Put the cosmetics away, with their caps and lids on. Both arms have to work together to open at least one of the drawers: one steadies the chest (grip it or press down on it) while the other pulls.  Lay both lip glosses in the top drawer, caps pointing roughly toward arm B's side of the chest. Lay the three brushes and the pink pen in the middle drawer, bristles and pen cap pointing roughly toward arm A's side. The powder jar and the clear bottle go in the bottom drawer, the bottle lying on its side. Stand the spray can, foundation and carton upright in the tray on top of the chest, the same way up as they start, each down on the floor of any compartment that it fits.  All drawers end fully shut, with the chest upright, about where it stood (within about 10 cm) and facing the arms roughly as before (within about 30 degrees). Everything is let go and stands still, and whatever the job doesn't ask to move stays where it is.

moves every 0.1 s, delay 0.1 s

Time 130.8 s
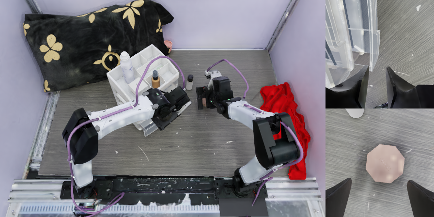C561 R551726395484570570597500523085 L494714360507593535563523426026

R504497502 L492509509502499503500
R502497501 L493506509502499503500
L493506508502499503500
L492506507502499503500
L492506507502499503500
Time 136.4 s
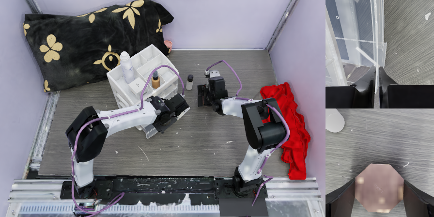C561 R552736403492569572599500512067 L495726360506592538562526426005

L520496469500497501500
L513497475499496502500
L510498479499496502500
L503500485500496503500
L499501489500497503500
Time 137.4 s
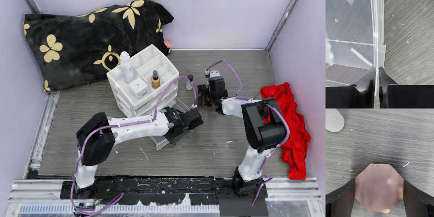C561 R552736403492570571599500512067 L505726349508593537563524426005

L494499496500499504500
L494499496500499504500
L494499497500499504500
L494499498501499503500
L494499499
L494499499
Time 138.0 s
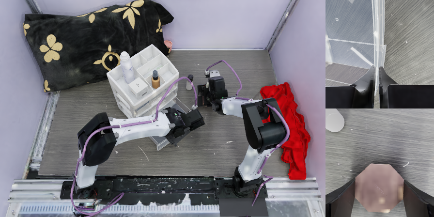C561 R552736403492570571599500512067 L506726348506593537564525427005

L495499499
L496499500
L497499500
L497499500
L498499500
L498499500
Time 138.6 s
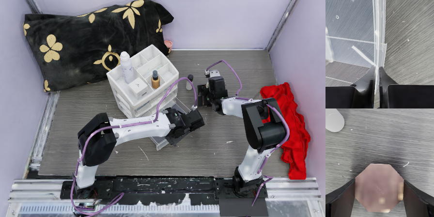C561 R552736403492570571599500512067 L505726348504593537564526428006

hold
hold
L499500500500501500516
L499500500500501500516
L501499501500501499513
L505498503501501497500
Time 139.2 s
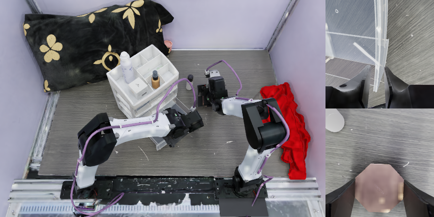C561 R552736403492570571599500512067 L502727347501593536563527427021

L507497503501501496500
L507497503501501497500
L507497503501500497500
L506497503501500497500
L505497502
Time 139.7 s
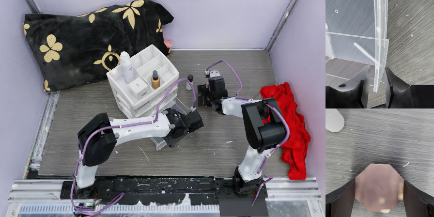C561 R552736403492570571599500512067 L503727347502593536563527427022

L503482498500500499500
L500467493
L499457488498498498500
L498452483496496495500
L474458479493490496540
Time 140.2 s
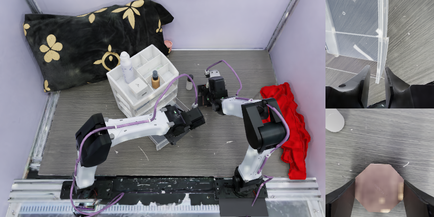C561 R552736403492570571599500512067 L505718347505592538563526427022

L452466476489485497540
L433467473487484497540
L421467473486485497528
L422470480488486494523
L426474485490488491511
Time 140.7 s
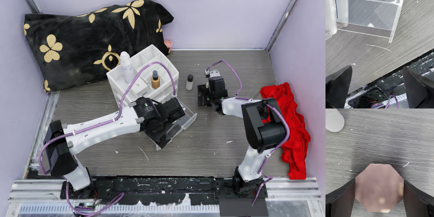C561 R552736403492570571599500512067 L487701341512593534574515434082

L427486497495486489500
L427495508499485488500
L427505512500483490500
L431509514501483492500
L444511515499485495500
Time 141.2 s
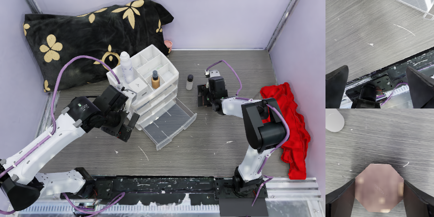C561 R552736403492570571599500512067 L455693342518590540590502456087

L454512516497487497500
L470511515496492499500
L479510512496494499500
L492509508496498499500
L499508505496500498500
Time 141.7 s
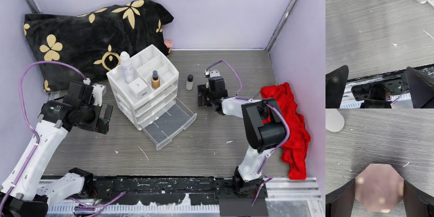C561 R552736403492570571599500512067 L436694347510588546597501476087

L503508504496501498500
L505508503496502498500
L505508503496501498500
L505508503496501498500
L504507502496500499500
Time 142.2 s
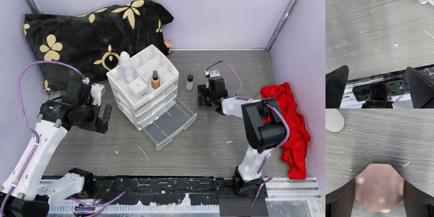C561 R552736403492570571599500512067 L436694347511589545597501475087

L502505501
L501503500
hold
hold
hold
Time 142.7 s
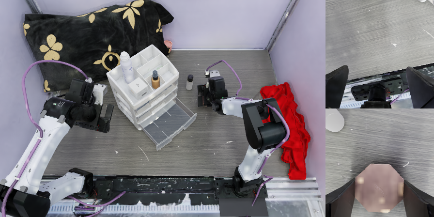C561 R552736403492570571599500512067 L436696348511590542597499475087

R501489493498500499490
R503477487495500498490
R499462489497498500490
R493448500502497503490
R479436507510492506490
R466425513517488510490
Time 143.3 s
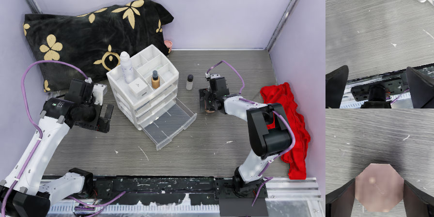C561 R554735393493580559599499513067 L436696348512590542597499475087

R453423504521483511490
R444424495522479512490
R434429492525476511490
R430437490527474510490
R429455487524474508490
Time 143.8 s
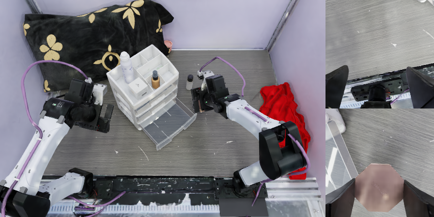C561 R539718384473574562594506534067 L436696348512590542597499475087

R429466488522474507490
R432465500522478509490
R433460512523481511490
R444469520522486512490
R453481522521490512490
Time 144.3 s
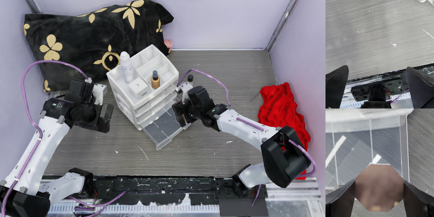C561 R519719372456572554580503561067 L436696348512590542597499475087

R464492523519494512490
R473502522518497512490
R477502523517498512490
R478497524516498512490
R480494521514498510490
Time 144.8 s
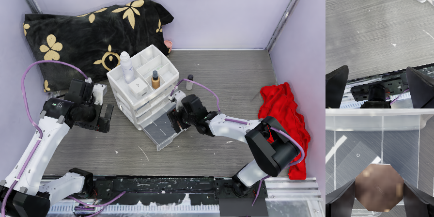C561 R514730372452569554576502565067 L436696348512590542597499475087

R483495517512499509490
R487497512509500507490
R490499508507500506490
R491498507505500505490
R492498506505500505490
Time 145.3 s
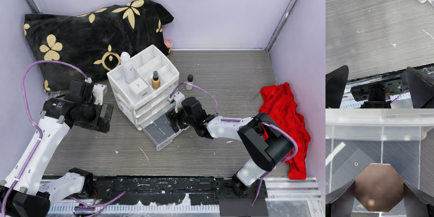C561 R512732375449564557575500567067 L436696348512590542597499475087

R493497505504500504514
R494497504503500504506
R493497504503500503506
R494496504503501503500
R495496504503501503500
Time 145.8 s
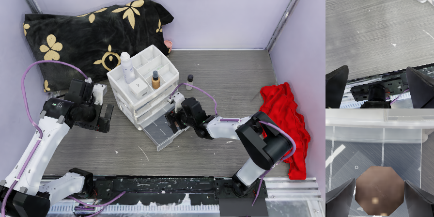C561 R511733375448563558574500567073 L436696348512590542597499475087

R496495503502501503500
R496495503502501503500
R495491507502502503500
R495487511504503503500
R495487510503503503500
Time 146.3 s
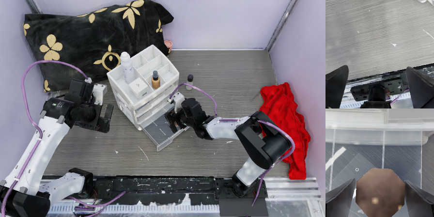C561 R511733375447561559574500567073 L436696348512590542597499475087

R495488509503502502500
R495488509503502502500
R495488509503502502500
R495488509503501502500
R495488509503501502500
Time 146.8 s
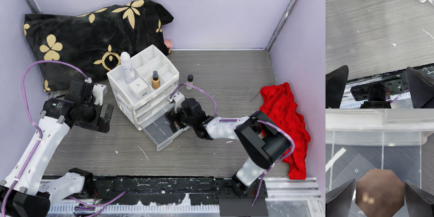C561 R511733376447561559575501566073 L436696348512590542597499475087

R495488508503501502500
R495488508504500502500
R496488508504500502500
R496489507505499502500
R497490506504500501500
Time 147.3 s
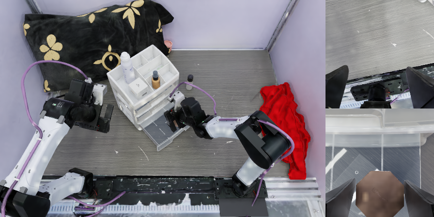C561 R510732376448561560576502565073 L436696348512590542597499475087

R498492505504500501500
R498493504503499501500
R498494503503499501500
R498494503503499501500
R498494502
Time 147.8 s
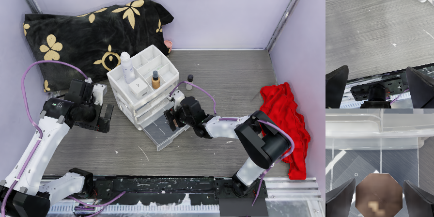C561 R510731377448560561576501565073 L436696348512590542597499475087

R498495502
R499497501
R499498500
hold
hold
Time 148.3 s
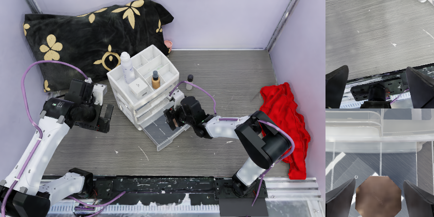C561 R510730378447558562576500565073 L436696348512590542597499475087

hold
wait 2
R505491494496500498500
R510481488494500495500
R505461490495499498500
R500448494498498501500
